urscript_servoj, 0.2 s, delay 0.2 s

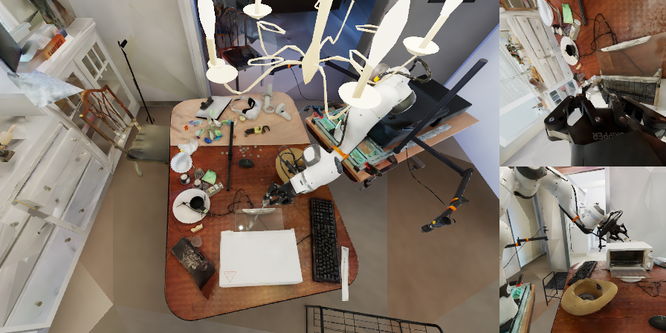R joints 57 37 -40 -102 -40 165 15, 742 262 308, 71 -20 -67, -49 55 -68, 44. Camera 991 578 1195, -24 -49 -84, -90 43 0
servoj([0.9928, 0.6416, -0.7009, -1.7838, -0.6920, 2.8788, 0.2587])
rq_move(128)

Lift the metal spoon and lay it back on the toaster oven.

servoj([0.9021, 0.5528, -0.5397, -1.8424, -0.5297, 2.9483, 0.2599])
rq_move(244)
